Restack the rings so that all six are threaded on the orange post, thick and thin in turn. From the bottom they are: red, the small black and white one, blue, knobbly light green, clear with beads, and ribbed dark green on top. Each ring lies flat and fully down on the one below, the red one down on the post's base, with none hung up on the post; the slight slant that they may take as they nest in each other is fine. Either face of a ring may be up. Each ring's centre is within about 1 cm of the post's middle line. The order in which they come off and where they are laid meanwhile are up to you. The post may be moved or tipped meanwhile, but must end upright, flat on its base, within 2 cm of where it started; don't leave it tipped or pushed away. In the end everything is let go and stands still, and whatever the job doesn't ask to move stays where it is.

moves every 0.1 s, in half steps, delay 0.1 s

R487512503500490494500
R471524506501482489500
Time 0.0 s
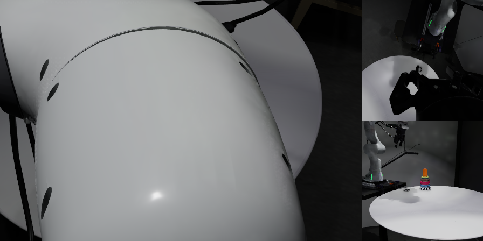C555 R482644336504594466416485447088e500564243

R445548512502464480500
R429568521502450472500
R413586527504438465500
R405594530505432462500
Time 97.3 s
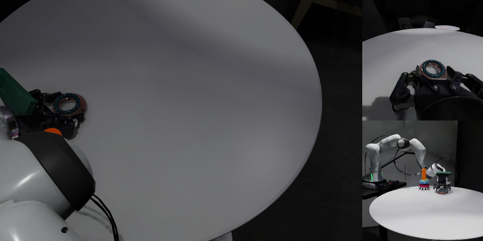C555 R432735425565542563570500428087e446634307

R500504500498500501460
R499502498498500501460
R499502496498500501460
R499502496498500501460
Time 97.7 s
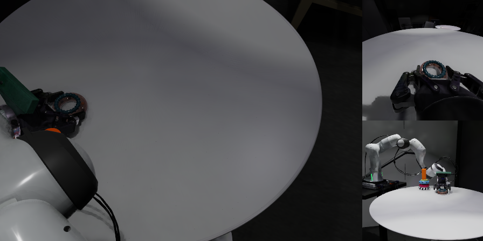C555 R433735425565542564570500429083e446634307

R499502496498500501460
R499502496
R499502496
R499502496
R499502496
R499502496
R499502496
R499498496
R500492497
R502478496
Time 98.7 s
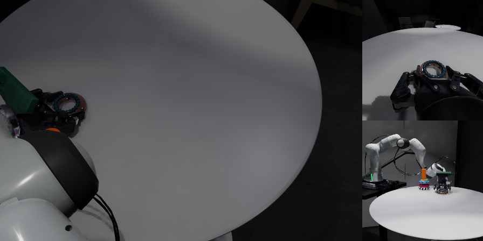C555 R432735425564542564570500429083e447634307

R503462497
R505436496
R507412499
R511376485
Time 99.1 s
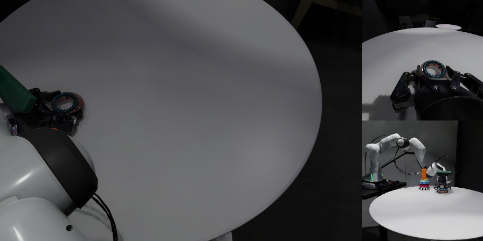C555 R431733425564543564571500429083e447631307

R514352470
R518338443
R520332421
R524334401500504494490
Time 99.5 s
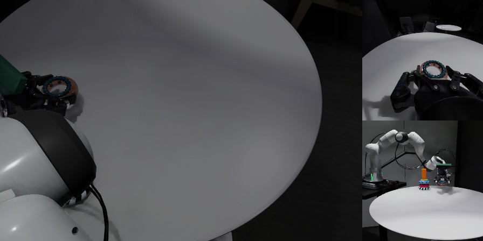C555 R430716423563544564571501430083e449617303

R529336389502504493490
R535350371502506493490
R539364360502506493490
R544392345502506496490
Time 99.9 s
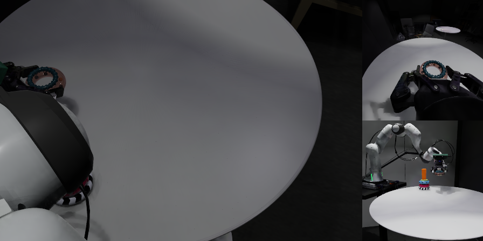C555 R429696410562544565572500431083e453598293

R547418332503508497490
R549446328503510497490
R550466330504510499490
R546476359504510499490
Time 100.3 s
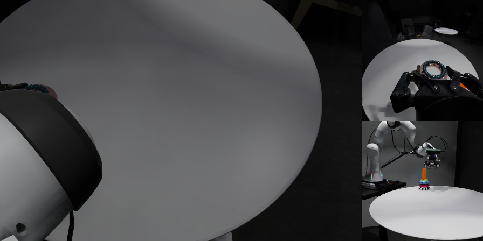C555 R431687388562544565573498432083e458583281

R542478386507510499490
R539476431507512499490
R533474464507512499490
R528474487506512500490
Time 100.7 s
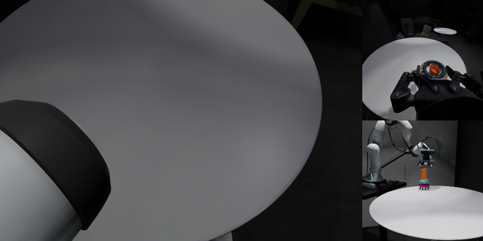C555 R433687372561544565574498432083e462577274

R526474497506512500490
R523474499506512500490
R521474500506512500490
R517478501506510500490
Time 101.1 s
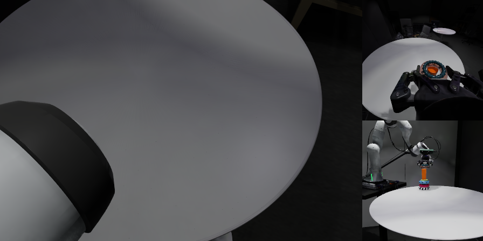C555 R435686371563544565572498431083e463577273

R508484501506506500490
R503492500
hold
hold
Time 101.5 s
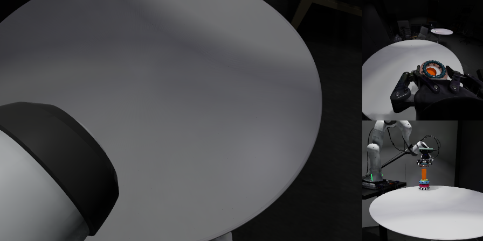C555 R437684371565543563570500429083e464576272

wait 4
R498504501
R498504501
R498504501
R498504501
R504506507
R507506512
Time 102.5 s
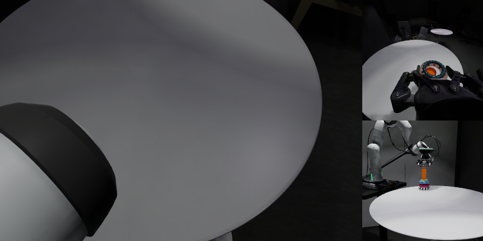C555 R437684371565542563570500429083e463576272

R511506517
R514508520
R514508522
R513510525
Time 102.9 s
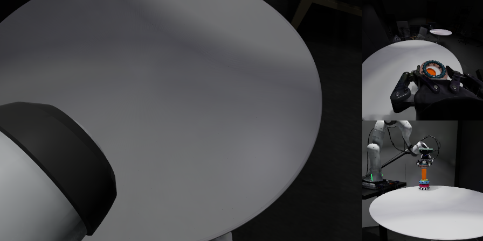C555 R439684371566542563569499428083e463576272

R507516523
R501520523
R497528521500494503490
R494534521500494503490
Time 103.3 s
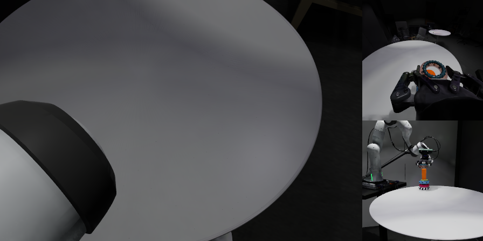C555 R441686372567541562568499427083e463577273

R492538522500494503490
R491540523501494504490
R491546523500494506490
R491550523500494506490
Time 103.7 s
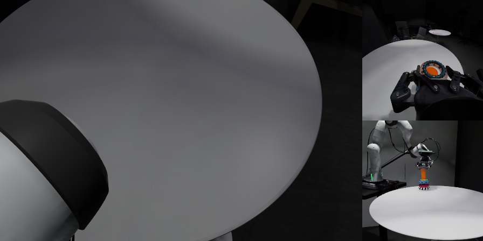C555 R441690372567541562568499427083e461579275

R489554525500494503490
R488556526500494503490
R485562529500496503490
R483566530501496504490
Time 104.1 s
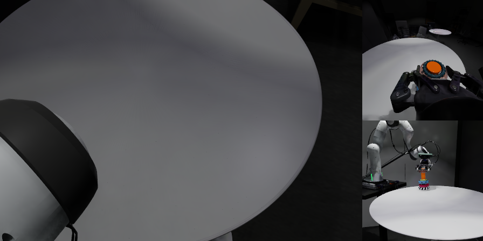C555 R441697372567541562569498427083e458581277

R482572531501496504490
R482576534500494506490
R485570531498494504490
R486562527498496504490
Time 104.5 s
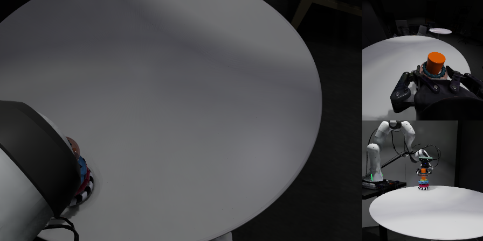C555 R440706373567541562569498427083e454586280

R490548522501496504490
R490534519501496504490
R490522519500494506490
R487514519500494506490
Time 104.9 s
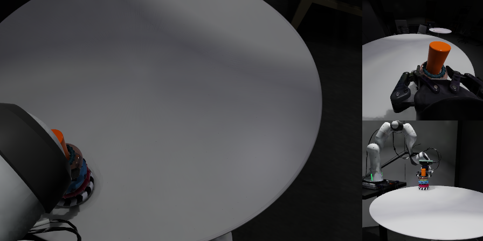C555 R441712373567541562568498427083e451590283

R487510519500494506514
R487510519500494506505
R487508519500494506505
R487510519500494506500
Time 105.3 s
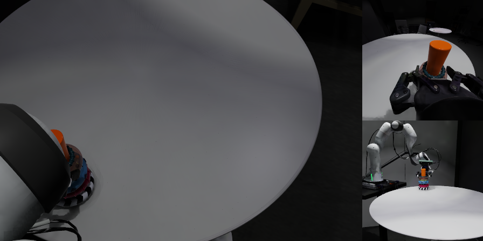C555 R440712373567541562569499427087e451590283

R493508516
R496508511
R498506507
R497504503
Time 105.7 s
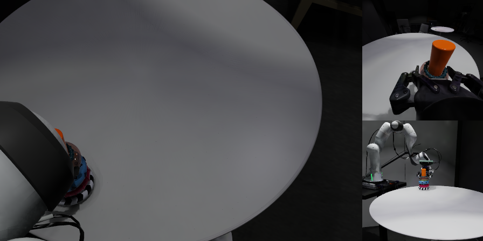C555 R440713375565542563570500429088e451590284

R494502500
R496502498
R483498483
R471494469
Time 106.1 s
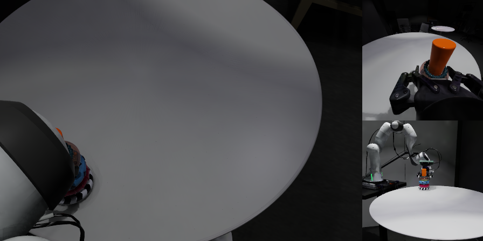C555 R439713375564543564570500429088e451591284

R452488449
R439478431
R431462415502506496500
R424448404500506494500
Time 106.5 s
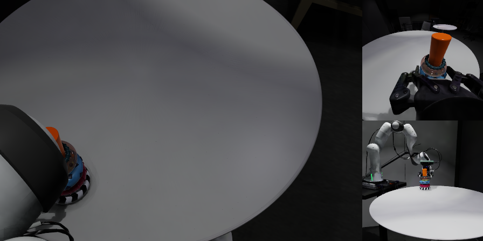C555 R431714370562544565572501431088e450591283

R436446412500506494500
R451446423500506494500
R482454450499506493500
R504464468499508493500
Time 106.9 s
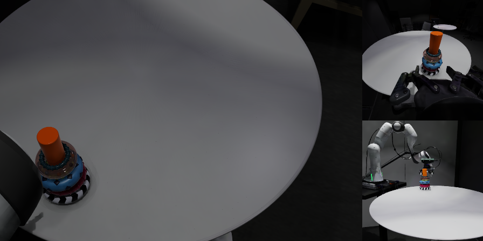C555 R418710359561544566572503431088e447590278

R517472480498508491500
R520478483496506493500
R520478483496506493500
R520480483496506493500
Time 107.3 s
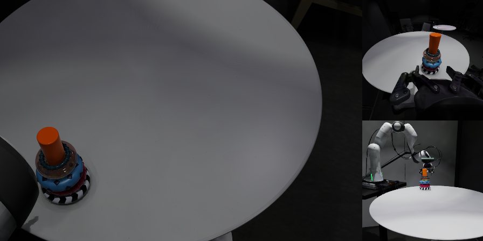C555 R417708358562543565572503430088e447590277

R514480486498504494500
R508484488
R505488490
R505494493
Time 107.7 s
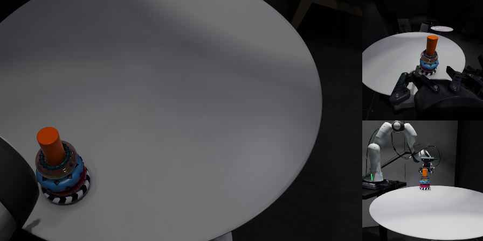C555 R419706357565543563570500429088e447589276

R506500495
R506502498
R503502500
hold
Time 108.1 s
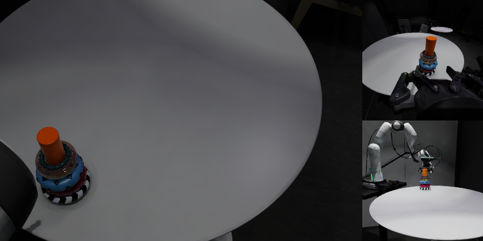C555 R419706356565542563570499429088e447588275

hold
hold
hold
hold
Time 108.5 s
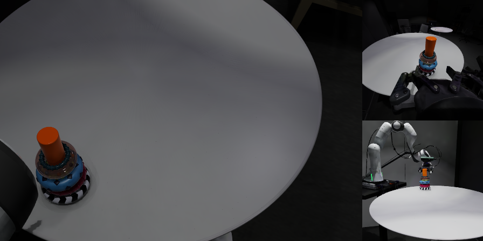C555 R420705356565542563570499429088e447588275

hold
hold
hold
hold
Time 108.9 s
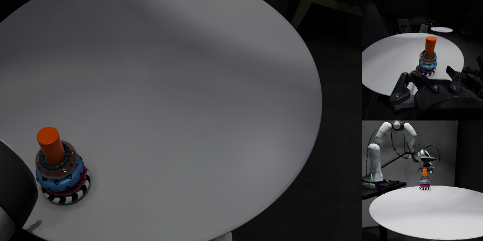C555 R420705356565542563570499429088e447588275

hold
hold
hold
hold
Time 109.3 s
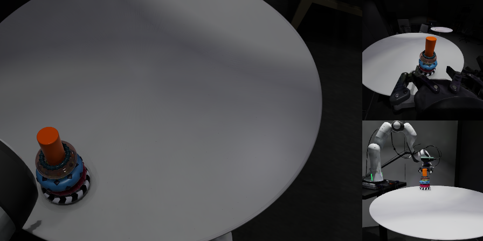C555 R420705356565542563570499429088e447588275

done
